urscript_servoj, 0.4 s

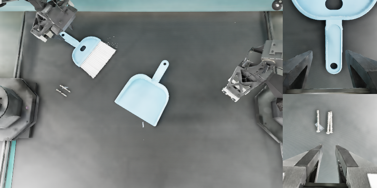R joints -18 -21 51 1 61 -158, 64 -269 96, -1 0 -100, -74 67 0, 15. L joints 64 5 35 -21 49 112, 261 270 43, -9 -26 -96, -83 56 -7, 42. Camera -166 -7 806, 27 2 -96, 1 -100 -2
servoj([-0.3215, -0.3673, 0.8862, 0.0224, 1.0664, -2.7509]) # right
rq_move(194) # right
servoj([1.1105, 0.0933, 0.6147, -0.3618, 0.8618, 1.9507]) # left
rq_move(88) # left

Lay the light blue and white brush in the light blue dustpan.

rq_move(195) # right
servoj([1.1092, 0.1629, 0.6184, -0.3583, 0.8519, 1.9507]) # left
rq_move(86) # left
